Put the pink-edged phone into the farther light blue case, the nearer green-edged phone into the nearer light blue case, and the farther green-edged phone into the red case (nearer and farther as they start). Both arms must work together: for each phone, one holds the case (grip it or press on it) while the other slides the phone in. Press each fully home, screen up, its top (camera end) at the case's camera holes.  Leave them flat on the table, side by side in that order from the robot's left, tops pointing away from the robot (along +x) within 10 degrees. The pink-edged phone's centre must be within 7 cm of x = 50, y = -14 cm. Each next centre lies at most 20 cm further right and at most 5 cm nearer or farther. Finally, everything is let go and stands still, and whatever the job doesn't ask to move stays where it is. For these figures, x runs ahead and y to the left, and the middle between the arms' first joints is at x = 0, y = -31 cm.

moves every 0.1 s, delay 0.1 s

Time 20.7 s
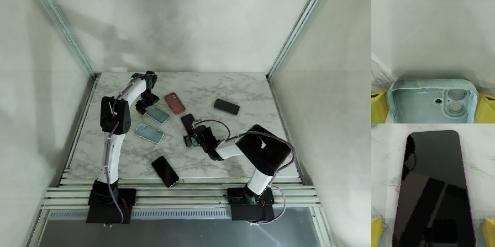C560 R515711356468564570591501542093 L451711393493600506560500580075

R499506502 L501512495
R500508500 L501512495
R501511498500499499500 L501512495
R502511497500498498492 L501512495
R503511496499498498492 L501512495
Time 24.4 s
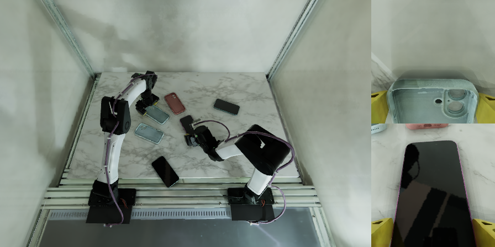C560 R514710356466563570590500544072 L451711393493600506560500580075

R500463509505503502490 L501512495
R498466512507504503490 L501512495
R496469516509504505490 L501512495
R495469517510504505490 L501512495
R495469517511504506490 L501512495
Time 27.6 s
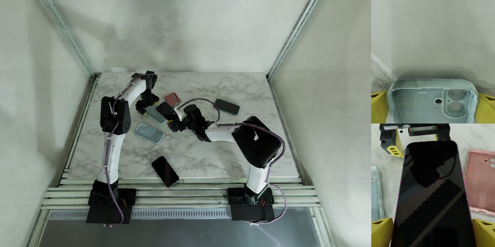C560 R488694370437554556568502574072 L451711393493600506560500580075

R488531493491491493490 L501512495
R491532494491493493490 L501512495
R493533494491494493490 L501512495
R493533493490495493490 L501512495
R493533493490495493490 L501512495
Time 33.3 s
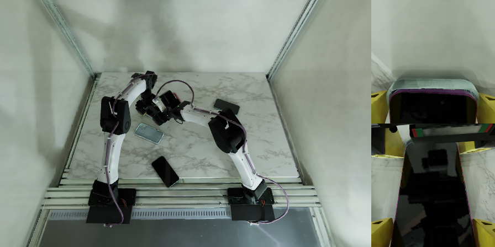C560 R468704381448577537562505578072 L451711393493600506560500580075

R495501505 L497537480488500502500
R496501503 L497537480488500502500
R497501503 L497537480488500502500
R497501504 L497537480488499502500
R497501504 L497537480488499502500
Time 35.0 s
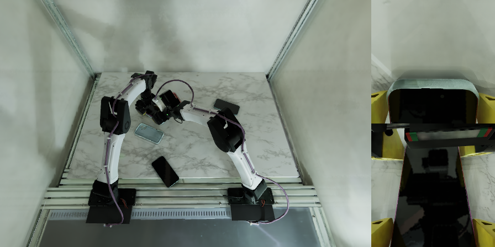C560 R467705382446576536562507578072 L450711394493600506562499579075

R503507498505500505514 L499537476487498502500
R505500497504500503513 L500536476487498502500
R506487496503500502510 L500536476487498502500
R508475494 L499536476487499502500
R508469495505500503500 L499536477487499502500
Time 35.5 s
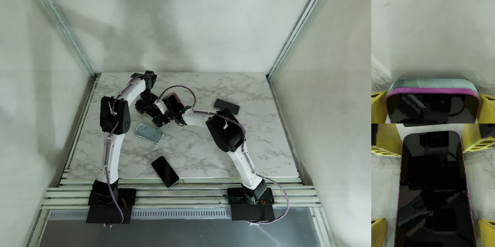C560 R467709382441571539560507579084 L450711394493600507561499579075

R508466495509499505500 L499536477487500502500
R504469497511498506491 L499536477487500502500
R499472502513498507491 L499536477488500502500
R494478506511498505471 L499536477488500502500
R491482507509499504476 L499537477487500502500
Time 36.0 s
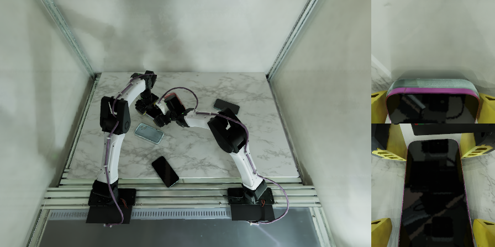C560 R468706382438566542559505580070 L450711394493600507561499579075

R490491507506499502484 L499535478488500502500
R489500507504499501500 L499536477488500502500
R491509505503500500500 L499536477487500502500
R495516501 L499536477488500502500
R499519497500500497500 L499536477487500502500
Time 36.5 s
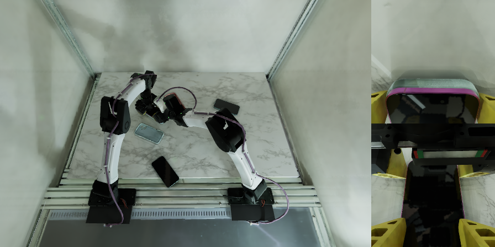C560 R464704385434560545559503581049 L450711394493600507561499579075

R502518496500500496500 L499536477487500503500
R507526492497500493500 L499536477487500502500
R511534487494500491500 L499536477488500502500
R513540485492500489500 L499536477487500502500
R516545482491500488500 L499537477487500502500
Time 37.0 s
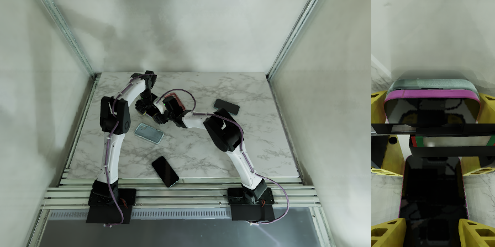C560 R463707385434560546558503581049 L450711394493600507561499579075

R517549481490500487500 L499536477487500502500
R518552479489500486500 L499536477487500502500
R520554478488500485500 L499536477488500502500
R521557477487500484500 L499536477488500503500
R522557476487500484500 L499536477487500503500
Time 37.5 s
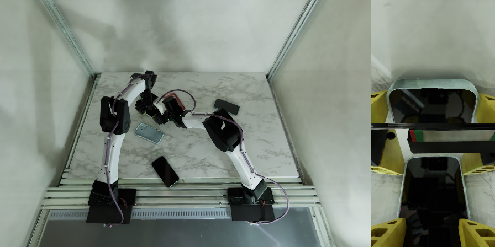C560 R463708386434559546558502581049 L450711394493600507561499580075

R523559475486501483500 L499536477488500502500
R524562473485501483500 L499536477487500502500
R524562473485501483500 L499537477487500502500
R524561473485501483500 L499536477487500502500
R524561473485501483500 L499536477487500502500
R524561473485500483500 L499536477487500502500
R523561474485500483500 L499536477487500502500
R523560474486501483500 L499536477487500502500
R524561474485501483500 L499536477487500502500
R524561473485501483500 L499536477488500502500
R524560473485501483500 L499536477488500503500
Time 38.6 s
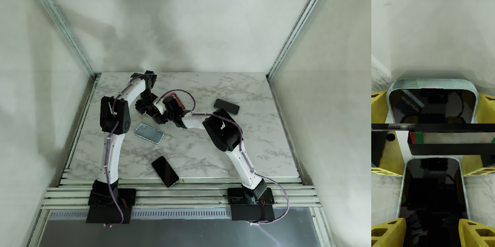C560 R463708386434559546558502581049 L450711394493600507561499580075

R518539480490501487500 L499536477488500503500
R511518487494500492500 L499536478488500502500
R510501489497500495500 L499536477487500502500
R508484492499501497500 L499536477487500502500
R514473485499501497500 L499528482490500502490
R520462477499501497500 L499519488493500501490
R524461460500503498506 L500513492496500501490
R522462449501505499506 L500507497498500500490
R521472437501507499509 L500507496
R519479434502509500506 L500508496
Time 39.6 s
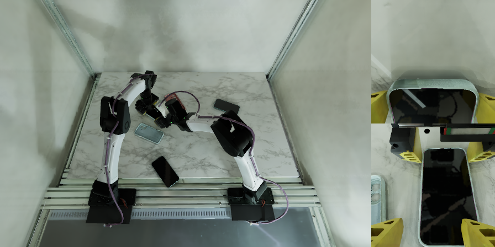C560 R468702373436562544558502581055 L450711394493600507561499580075

R521481436503511501509 L500495496
R523479440504512502506 L500481497
R524477443504513503510 L500470497
R525477444504514503507 L500460497
R525480444504515503509 L500458497
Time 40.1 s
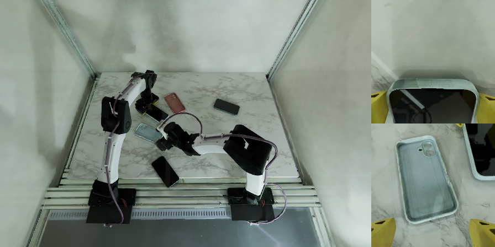C560 R473700343439565546561501579070 L450710394493600505561501580075

R527483444504516503506 L500461497
R530486444504516502509 L500471495
R533488445503517502507 L500477495
R536490447503517500510 L499480504502511500490
R539494447502518499506 L499480512504522500490
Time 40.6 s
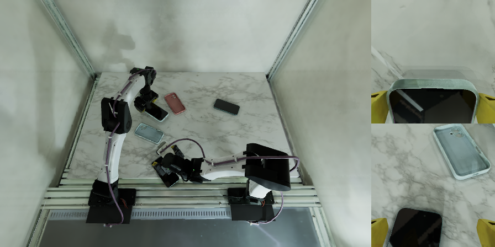C560 R475695315440561552566502575085 L450705394492600503561502579075

R540501457503518497507 L498481519506532500490
R541506466503517496500 L497481522507536501490
R538512488504516496500 L496481527508539500490
R533516502505513496500 L497480532510540500490
R528514511505511496500 L495479535511540499490
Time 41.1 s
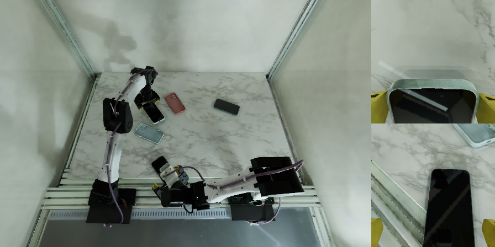C560 R479695294443561555572505570093 L450706396493600504583504556075

R526513512505508494500 L494479535511540499490
R522507512505507495500 L494481533511537499490
R520504511505506496500 L496483531511535498490
R520504511505505495500 L499488524510526497490
R520504511506505495500 L501492522510518497490
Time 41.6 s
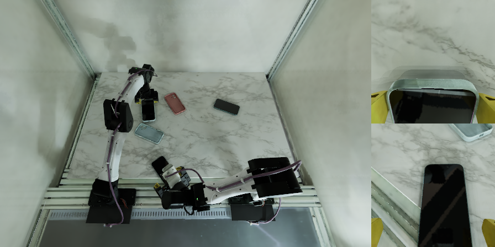C560 R482698295446560558576505565093 L448708404496599510599503510075

R518503509505504495500 L501490519509510497490
R513501506504503496500 L501485516508506496490
R507498504502502498500 L499482514508504497490
R504497502 L498482514508502498490
R501497500 L497482514508501498490
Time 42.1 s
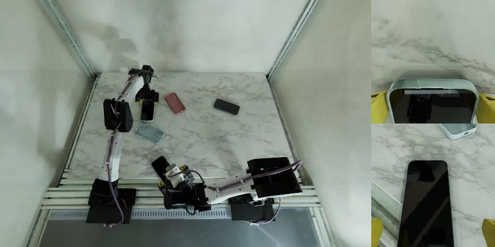C560 R486700297451560563578498562093 L449710405499599511600501500075

R500497499 L497482513508501499490
R499497499 L497482513507501499490
R499498499 L497482513507500499490
L496482513507500500490
L496482512507500500490
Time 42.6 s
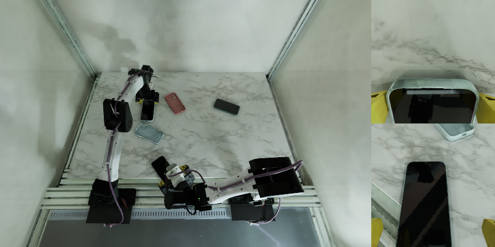C560 R487699297451560564578498562093 L449711406501599511600499498075

L496482512507500500490
L497484509506499500490
L500487503503499500490
L504491497
L505495493
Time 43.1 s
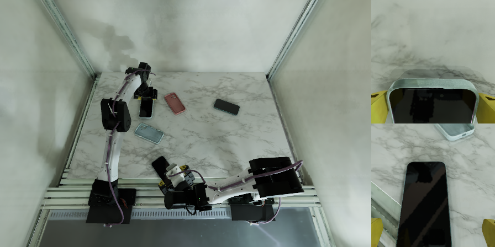C560 R487699297451560564578498562093 L447707410501598519600499498075

L505498493
L503499493497500500490
L502499494
L502500494
L502502493497500500490
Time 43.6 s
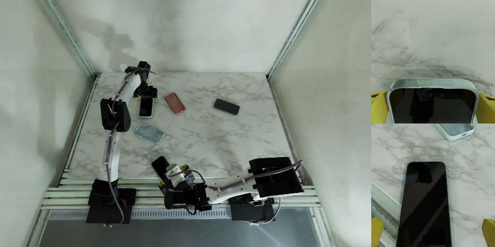C560 R487699297451560564578498562093 L447706411501598520600499498075

L502502495
L502502497
L503502498
L502501499
L502501499
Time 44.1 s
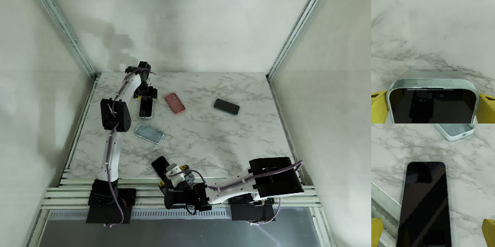C560 R487699297451560564578498562093 L447706409501598518600500498075

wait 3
R495504498 L500506501
R491509497 L500510502501499499490
R489514497 L500513502
R488519496 L500516501
R488520497 L501513506
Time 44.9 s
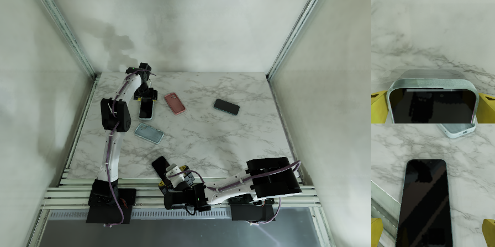C560 R487700297452560564578498562093 L447708408500599516600500499075

R489519497 L501511507504500499490
R491513498500499503500 L501509508504500499490
R493510498 L501512508503500499490
R495507499 L501512508
R496507499 L501512508
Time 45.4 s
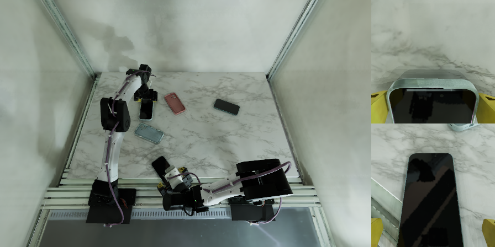C560 R484705297451560563578499562093 L447709407500599516600500499075

R498508499 L501512508503500499518
R498509499 L501512508503500499518
R499508499 L501509507503500499514
R499505499 L501505504
L500490502
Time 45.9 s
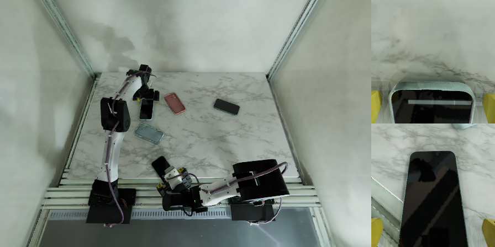C560 R484706297450559563578499562093 L447710409501598519600499499092

L500476501502500499500
L499463498503498499500
L498457491502496499500
L496463474499486499500
L494474460497477498500
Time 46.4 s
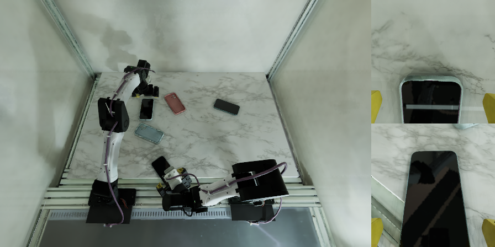C560 R483706296450559563578499562093 L448702411502597524600498500092

L493491444493468498500
L492502442493462498500
L491506447494458499500
L490506449495456499500
L489504450496455500500
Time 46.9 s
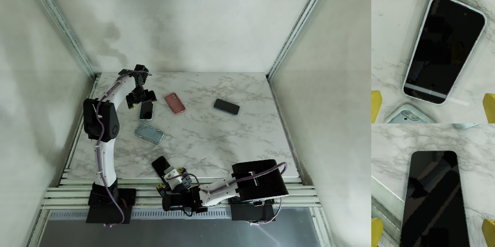C560 R483707296450559563578499563093 L446694387498599515592496539092

L489503447496455500500
L489503447496455500500
L489505447495456500500
L490510458496464501500
L492515467496471502500
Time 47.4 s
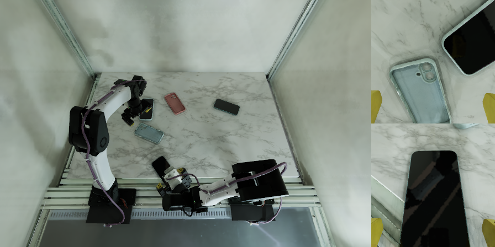C560 R483707296450559563578499563093 L444693366495600508560497580092

L495521481497482502500
L496524490497489502500
L496525496498494502500
L497526497498497502500
L496530496497499503500
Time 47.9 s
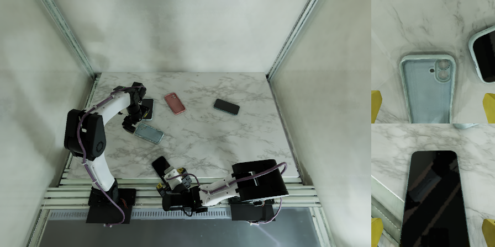C560 R483707296450559563578499563093 L443697361495600507543496590092

L496532495496499503500
L496528495496500503500
L496524494495500503500
L495521493494500504500
L495520492494500504500
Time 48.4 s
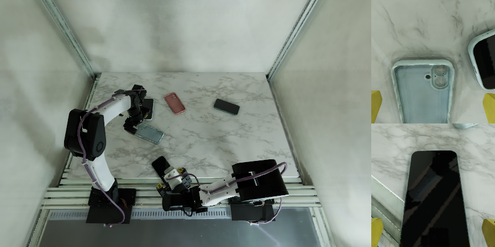C560 R483707296450559563578499563093 L443701362495599510543493590092

L495520491493500504500
L494520491493500504500
L495518491493500504500
L495512493495500503500
L497505496
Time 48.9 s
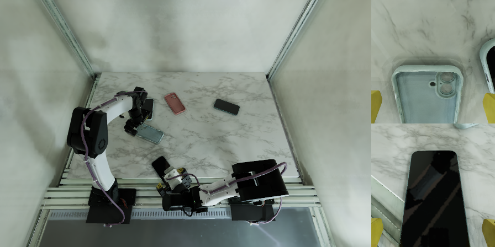C560 R483707296450559563578499563093 L443705361494600505543498590092

L498501498
L498500498
L499500498
L499500498
L500500498
L499500498
L500500498
L500500498
hold
L500500498
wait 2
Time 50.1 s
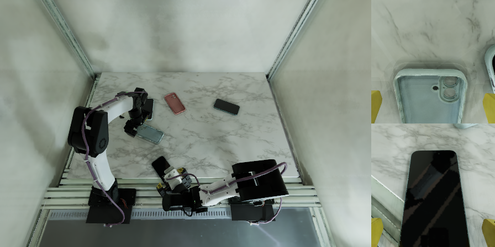C560 R484707296450559563578499563093 L442706360492600504543500590092

hold
hold
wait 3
R501504500 L500503499
R501507500 L501507498
R501511499 L501511497
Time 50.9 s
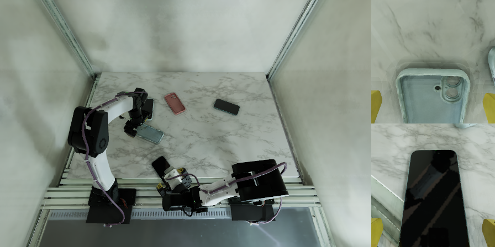C560 R484707296450560563578499563093 L442706360492600503543500590092

R500511499 L501514498
R499510499 L502514503503500499500
R498508499499500504500 L503514507505499499500
R497508499499500504500 L503514509505499499500
R499510499 L503514510505499499500
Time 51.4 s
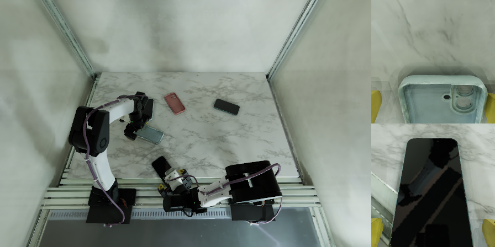C560 R484711296451560563578498563093 L442710356491600500543504590092

R501509499 L503512510505500499500
R503509499499500499492 L503515509505500499500
R504509498499499499492 L503518508504500499500
R504509498 L503518508504500499500
R503507497498499499472 L503518508504500499500
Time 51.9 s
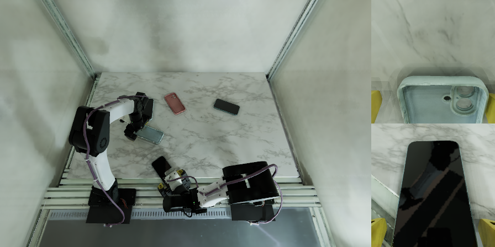C560 R484712296450558564578499562086 L442710356491600500543504590092

R503506498498499498472 L503519508504500499500
R502505497497499499485 L503517508504500499476
R502504497497499499487 L503516508504500499476
R502503497497499499487 L501514506503499499487
R502503497497499499487 L500513502501499500493
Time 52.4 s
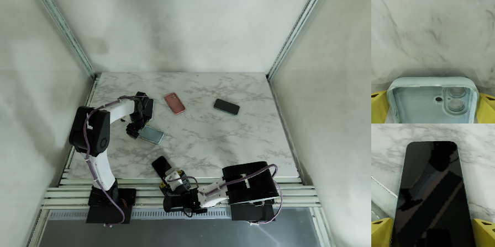C560 R484712297450557565579498562072 L443711358492600503543501590076

R502503497497499499490 L500512502501500500493
R502503497497499499490 L500512502501502500493
R502503497497499499490 L500512502501507500490
R502503497497499499490 L500511502501513500490
R502502497497499499490 L500511502501512500490
R501502497497499499490 L499511501501510500490
R501502497 L500511501501507499490
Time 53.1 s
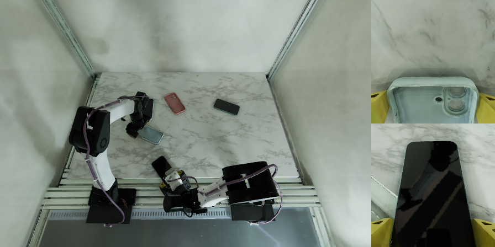C560 R484712297450557565579498562072 L442711359492600504548500588076

R501502497 L500512500501505499490
R501502498 L500511500500505499504
R501502498 L500511500500505499500
R501503499 L500511500500505499490
R501503499 L500511500500504499490
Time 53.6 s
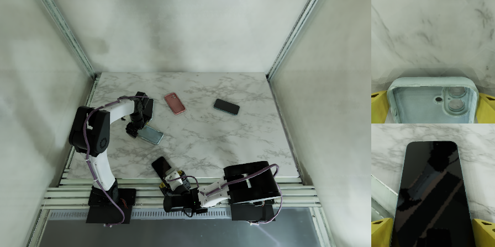C560 R484711296450558564579500562072 L442711359492600505550500587076

R501503499 L500511500500504499490
R500494500 L500511500500504499504
R500485501 L500511500500504499500
R499470502 L500511499500503499490
R497455504 L500511499500503499490
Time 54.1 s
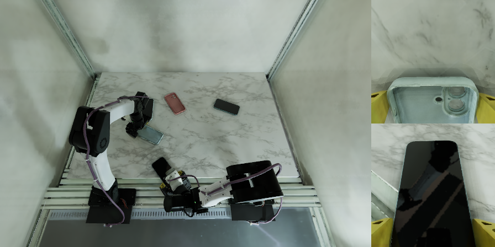C560 R485711295450561561577500563072 L442711359492600505550500586076

R494455506503502502490 L500511500500503499490
R491456509506503505490 L500511499500503499490
R487460512508505509490 L500511499500503499504
R484462514510506511490 L500511500500503499500
R482462514510506513490 L500511499500503499490
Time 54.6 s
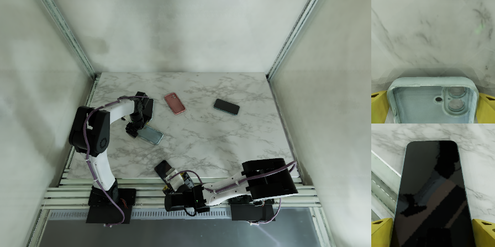C560 R488708292455571554574496567072 L442711359492600505551500586076

R481463514510506514490 L500511499500503499490
R481463515510506514490 L500511499
R481463515510506514490 L500511499
R481464529510502514490 L500512499
R483469544510499513490 L500511499
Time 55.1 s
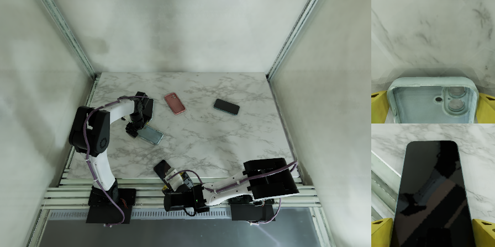C560 R487705293453570554574497568072 L442711359492600505551500586076

R488477549510497511490 L500511499
R493488549509493507490 L500511499
R492493544508488505490 L500511499500502499504
R490491540507488506490 L500512499
R488488541507487508490 L500511499500502499490
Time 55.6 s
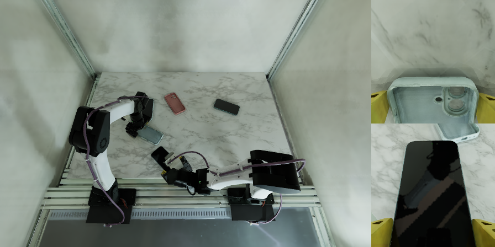C560 R485702310447565554570499571072 L442711359492600505551500586076

R486488540507486509490 L500511499
R487489538507487508490 L500511499
R487492539507486507490 L500511499500502499504
R487497537506485506490 L500511499500502499490
R486497537506486506490 L500511499500502499493
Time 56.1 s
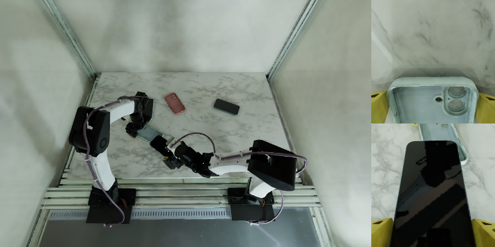C560 R485701326438563546560501580072 L442711359492600505551500586076

R483491526507490507490 L500512499500502499493
R477486522507491508490 L500511499500502499493
R476486522507492507490 L500511499
R478489524506493506490 L500511499
R484492525505496505490 L500511499
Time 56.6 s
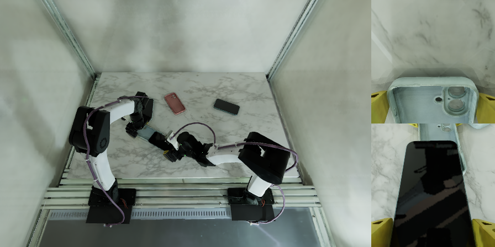C560 R482702334432563538551502586072 L442711359492600505551500586076

R488495518505498504490 L500511499
R488498513504498502490 L501511499
R487501511503499501490 L500512499
R487502512 L500511499
R487502513502501500490 L500511499
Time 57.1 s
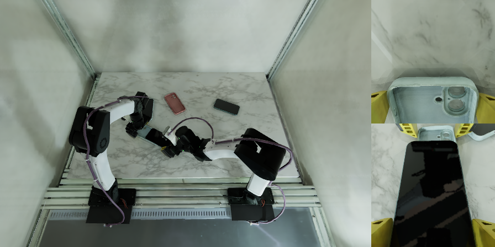C560 R479701337430562536547502588072 L442711359492600505551500586076

R488503513 L501511499
R489503512502501500490 L500511499
R491503511503501500490 L500511499
R494503509503501500490 L500511499
R495502508503501501490 L500512499
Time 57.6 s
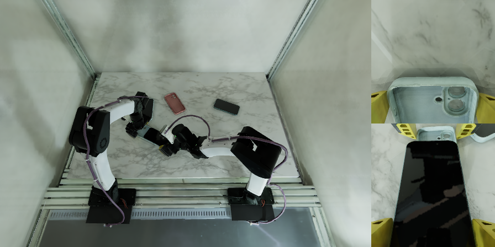C560 R477701339432564535547502588072 L442711359492600505551500586076

R495501508504501502490 L500512499
R494500509504501502490 L500511499
R494498509504501503490 L500511499
R494494509504502504490 L500511499
R494491508504502504490 L500512499
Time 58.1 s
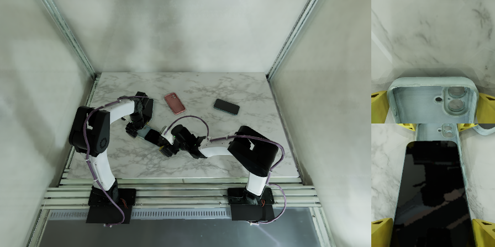C560 R477704339433566534547502588072 L442711359492600505551500586076

R496491507504502503490 L500511499
R498495505502501502490 L501511499
R500499503 L501511499
R501501501 L500511499
R502502500 L500511499
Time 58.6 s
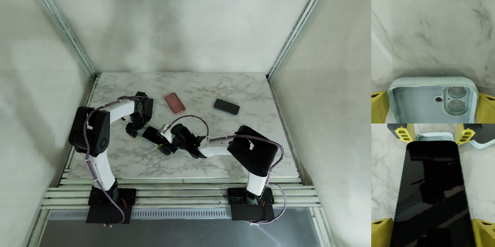C560 R475701341430562537547501588072 L442711359492600505551500586076

R502502500 L500511499
R502502500 L500511499
R502502500 L500512499
R501502500 L500512499
R501502499 L500511499
R501502499 L500511499
L500511499
L501511499
R501502499 L500512499
L500511499
L500511499
L500511499
R497501501497501495490 L500513497499502499490
R493500504495501490490 L500514494497501499490
R489500507493502488490 L500515492496501499490
R489502505493501487490 L499516489495501500504
R492510502492501486490 L499517487493500500500
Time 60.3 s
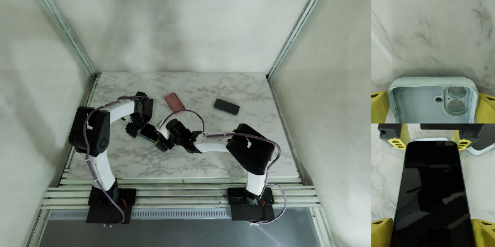C560 R471699345434566536549501587072 L442711359492600505551500586076

R496516500492501487490 L499518485492500500490
R499516498494501489490 L499518484492500500490
R501515498495501491490 L499518484492500500490
R501513498496501492490 L499518484492500500504
R499512499496501493490 L499518484492500500500
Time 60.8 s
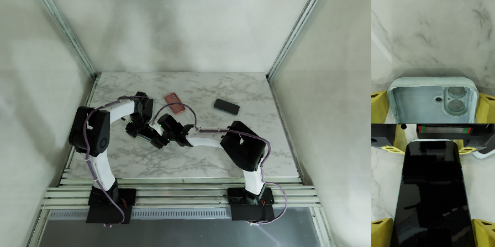C560 R467700347440573532548501588072 L442711359492600505551500586076

R499510499497502494490 L499518484492500500490
R499509499497502495490 L499518484492501500490
R498509500498502495490 L499518484492500500490
R498508500498502496490 L499518484492500500504
R500507499498502496490 L499518484492501500500
